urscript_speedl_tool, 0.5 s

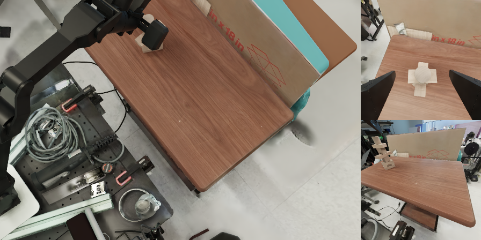R -86 935 534, 40 77 49, 77 0 -63, 84. Camera 1115, 0 96 27, 100 0 0

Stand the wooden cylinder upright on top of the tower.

speedl(in_tool([0.008, 0.003, -0.009, 0.00, -0.01, 0.00]), a=5)
rq_move(0)
